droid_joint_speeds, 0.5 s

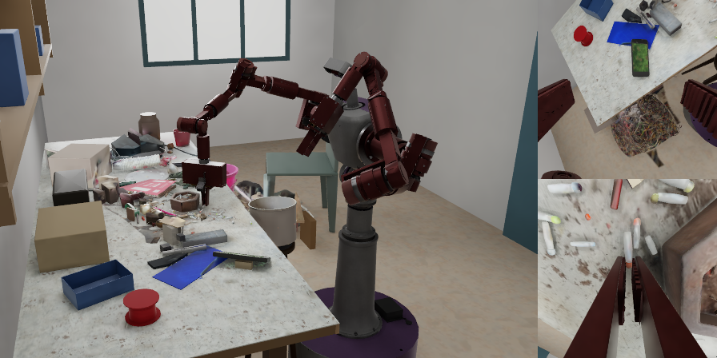R joints 28 90 -27 -56 119 79 -4, 564 -122 31, 0 0 -100, 80 -60 0, 5. L joints -33 51 -46 -115 -98 127 -37, 380 376 359, 56 -2 -83, -52 -78 -34, 92. Camera 962 1676 790, -32 -88 -34, -94 34 0

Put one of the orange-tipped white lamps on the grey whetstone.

[-0.12, 0.65, 0.18, 0.58, -0.19, -0.35, 0.54, 0.98, 0.00, 0.00, 0.00, 0.00, 0.00, 0.00, 0.00, 0.00]
